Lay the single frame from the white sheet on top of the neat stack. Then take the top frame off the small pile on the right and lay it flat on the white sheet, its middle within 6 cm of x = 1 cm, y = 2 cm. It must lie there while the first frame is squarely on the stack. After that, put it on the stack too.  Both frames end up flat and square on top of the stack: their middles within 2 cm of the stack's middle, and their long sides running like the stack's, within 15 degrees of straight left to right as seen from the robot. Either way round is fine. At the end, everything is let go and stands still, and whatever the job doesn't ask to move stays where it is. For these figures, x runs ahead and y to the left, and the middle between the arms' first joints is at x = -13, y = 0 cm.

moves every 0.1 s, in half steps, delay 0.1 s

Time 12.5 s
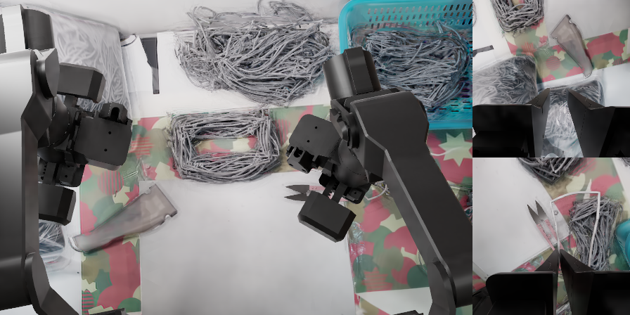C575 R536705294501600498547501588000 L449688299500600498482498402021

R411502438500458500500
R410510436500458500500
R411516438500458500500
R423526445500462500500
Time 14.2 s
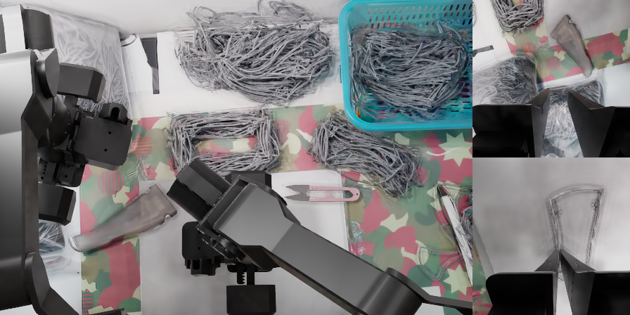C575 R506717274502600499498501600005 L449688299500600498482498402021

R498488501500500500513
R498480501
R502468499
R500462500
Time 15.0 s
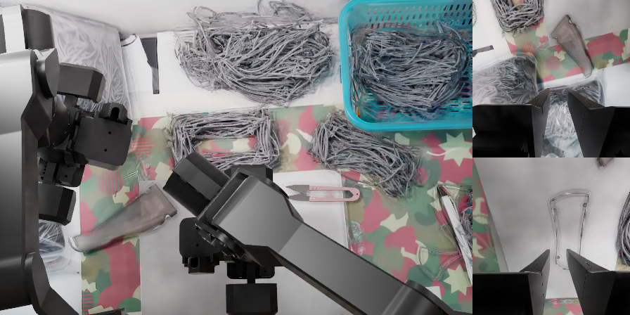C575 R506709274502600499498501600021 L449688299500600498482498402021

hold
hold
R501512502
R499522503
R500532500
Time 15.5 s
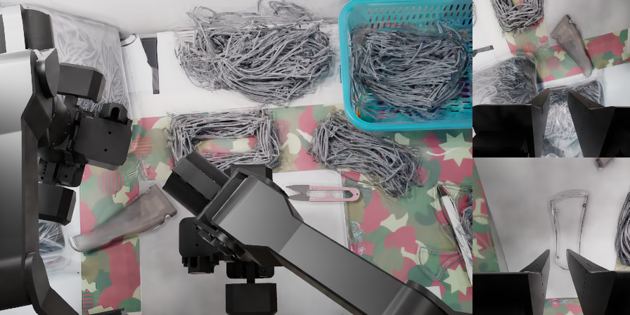C575 R506710274502600499498501600021 L449688299500600498482498402021

R498532501
R498530501
R500528500
R500520500
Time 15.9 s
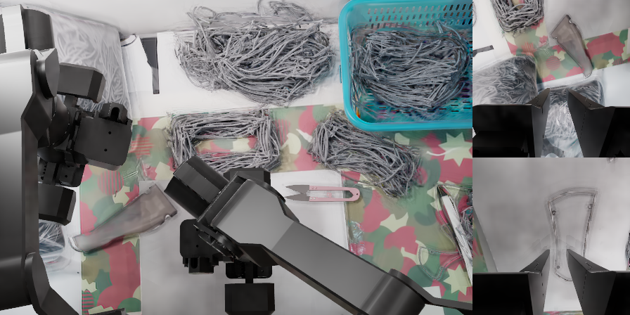C575 R505716274502600499498501600021 L449688299500600498482498402021

R502512499
R502506499
hold
hold
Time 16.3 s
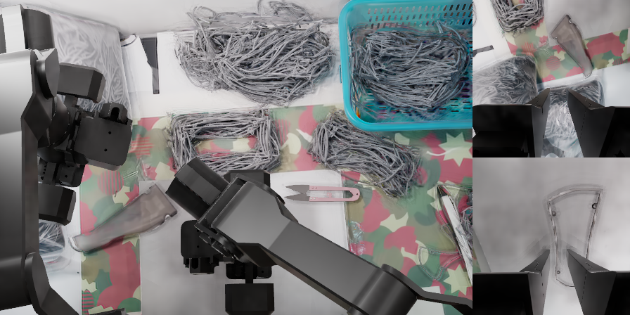C575 R505718274502600499499501600021 L449688299500600498482498402021

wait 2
R501502497500500500495
R500502500500500500495
R500502500500500500495
R498500501500500500495
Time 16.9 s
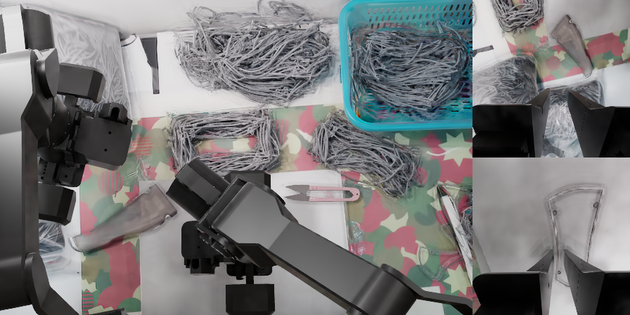C575 R505718274502600499499501600013 L449688299500600498482498402021

R498500501500502500495
R500500500500500500495
hold
hold
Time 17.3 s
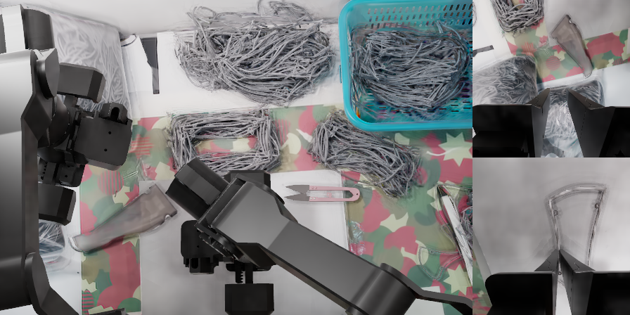C575 R505718274502600499499501600001 L449688299500600498482498402021

R500492500
R500484500
R499464503500500500507
R500452504
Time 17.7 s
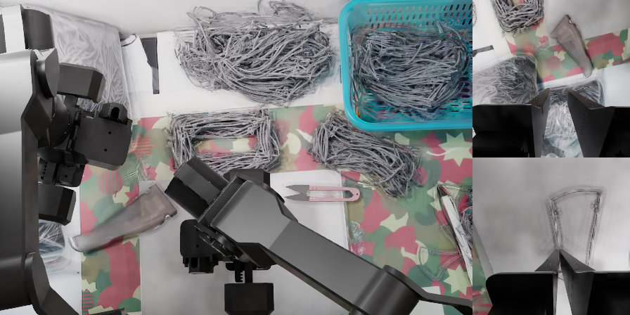C575 R505716275502600499499501600000 L449688299500600498482498402021

R496444510
R495444515
R494454518
R496468512
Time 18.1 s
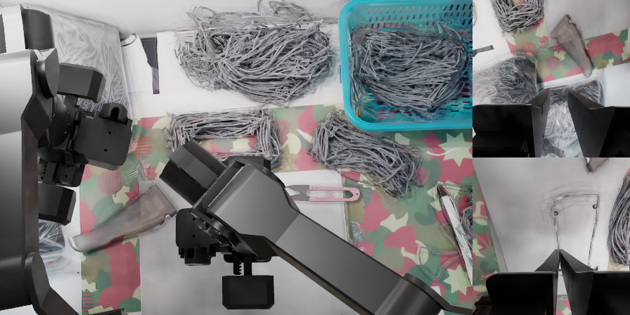C575 R505706277502600498499502600000 L449688299500600498482498402021

R499484507
R499494503
hold
hold
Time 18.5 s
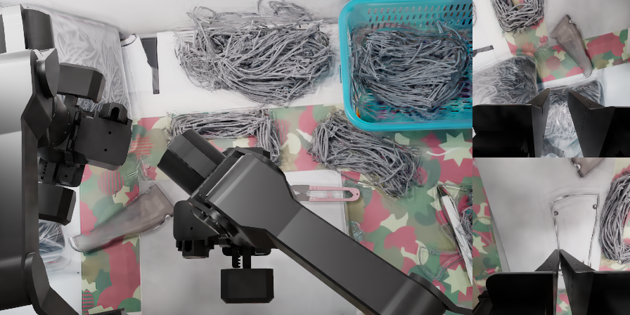C575 R504703278502600498499502600000 L449688299500600498482498402021

hold
R497500523
R491500545
R484500576
R481502595
R482508601
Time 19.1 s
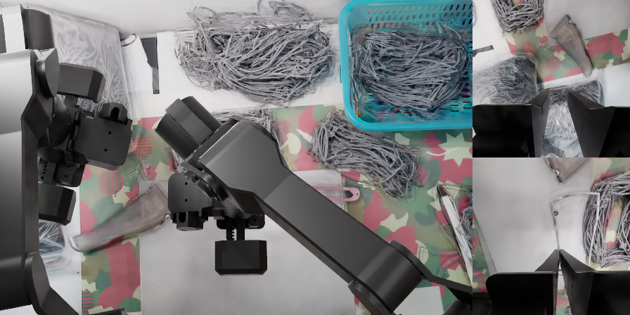C575 R502703289502600498499502600000 L449688299500600498482498402021

R481514595501498502500
R487522566
R493526540
R497524514
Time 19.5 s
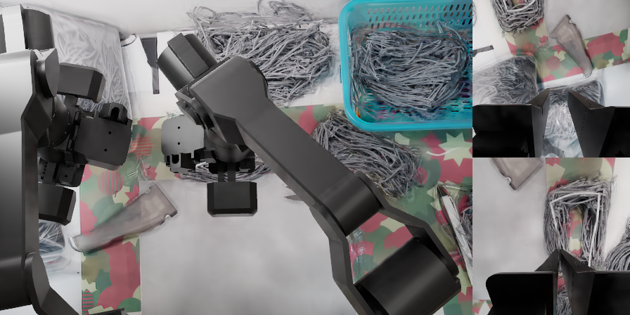C575 R500706305501600498498502600000 L449688299500600498482498402021

R497520503
R500516500
R500512500
R500506500
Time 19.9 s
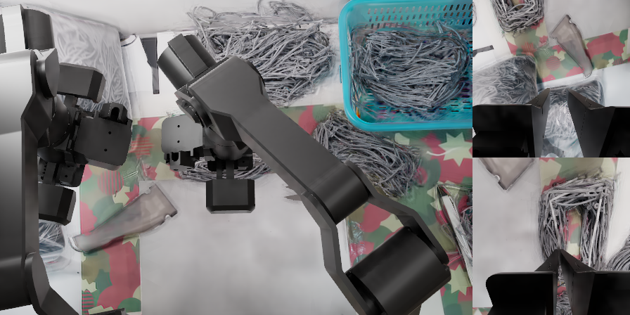C575 R499710306501600498498502600000 L449688299500600498482498402021

hold
hold
hold
R500498500500500500522
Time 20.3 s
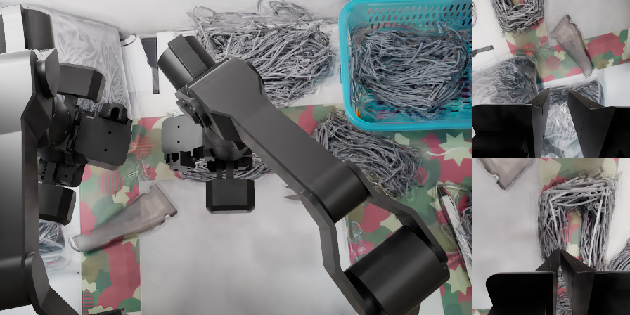C575 R499711306501600498498502600000 L449688299500600498482498402021

R499498498499500498522
R504484500500500500513
R509474501
R540454496
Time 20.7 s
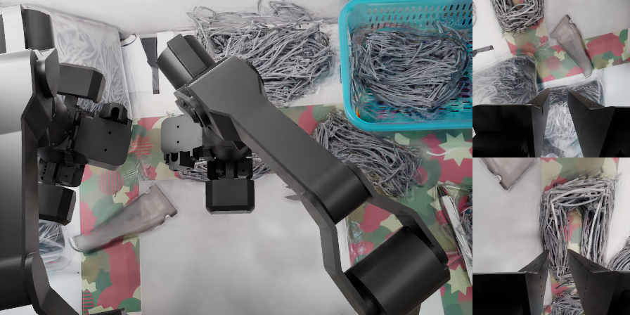C575 R500709306502600498498502600022 L449688299500600498482498402021

R569438493
R589432491
R594434487
R574450491
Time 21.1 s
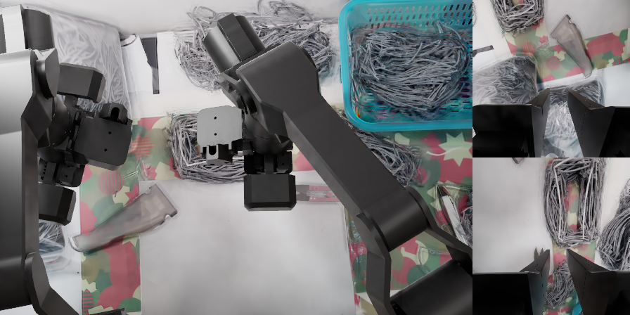C575 R513697305501600498499502600021 L449688299500600498482498402021

R556466494
R527484497
R508492499
hold
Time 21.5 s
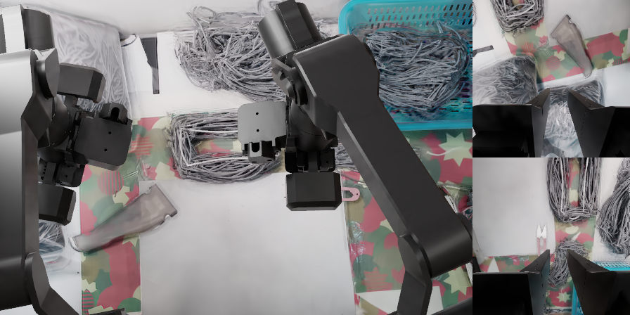C575 R523691303501600498498502600021 L449688299500600498482498402021

hold
hold
hold
hold
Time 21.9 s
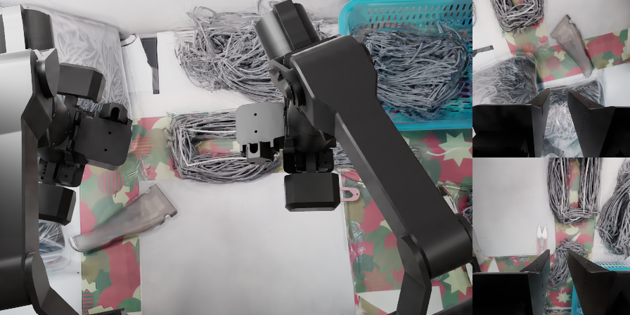C575 R522691303501600498498502600021 L449688299500600498482498402021

hold
hold
hold
hold
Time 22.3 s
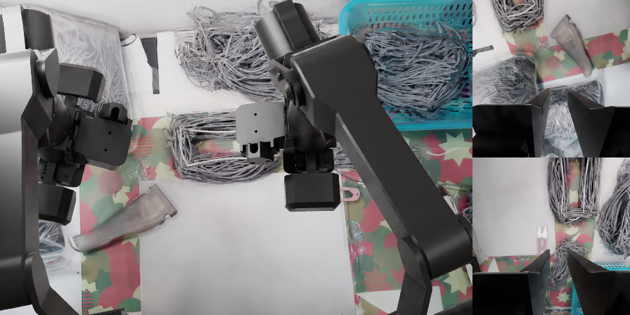C575 R522691303501600498498502600021 L449688299500600498482498402021

hold
hold
hold
hold
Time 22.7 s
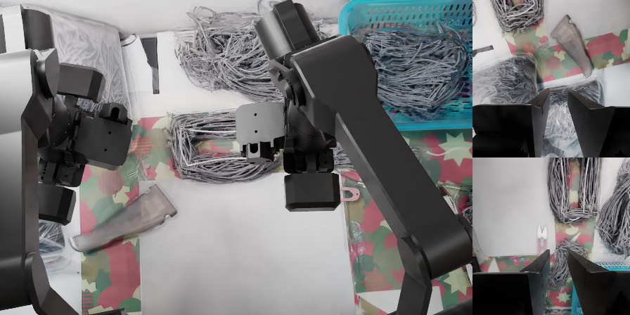C575 R522691303501600498498502600021 L449688299500600498482498402021

hold
hold
hold
hold
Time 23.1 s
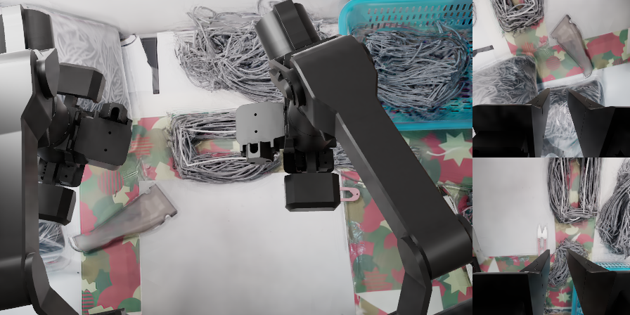C575 R522691303501600498498502600021 L449688299500600498482498402021

done
